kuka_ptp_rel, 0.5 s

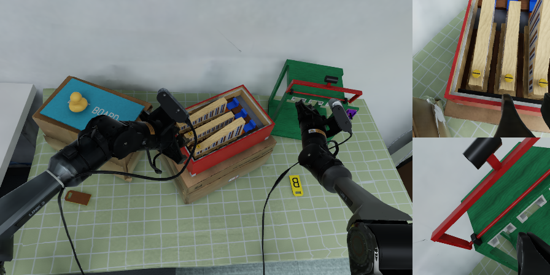R joints 2 97 -52 35 -24 16, 484 -346 226, 91 -22 -35, -41 -65 -65, 0. L joints -35 91 -78 -12 38 23, 348 15 267, 45 -50 -74, -77 -64 -4, 31. Camera 5 2 849, 51 -7 -86, 1 -100 9

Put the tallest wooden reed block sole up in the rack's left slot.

R: PTP_REL {A1 0.92, A2 -2.37, A3 -3.94, A4 -1.16, A5 11.63, A6 -9.89}
L: PTP_REL {A1 -2.78, A2 13.59, A3 -19.19, A4 -2.86, A5 6.67, A6 2.34}
L: GRIP(29.9)
